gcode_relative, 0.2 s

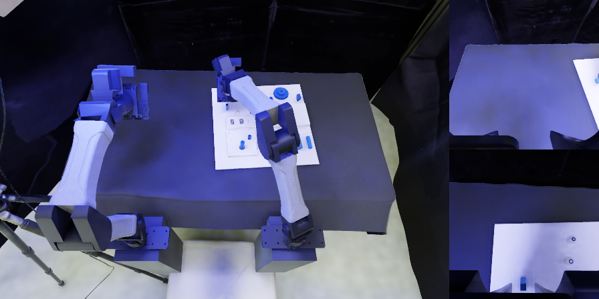R 514 -43 58, 59 3 -80, 3 -100 -1, 32. L 340 247 227, 74 0 -67, -2 -100 -2, 73. Camera -162 -27 917, 47 0 -88, -1 -100 0

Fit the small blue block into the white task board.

T1 G91 G1 X0.3 Y-0.3 Z-0.3 A0.1 B-0.1 C0.0 S31.5
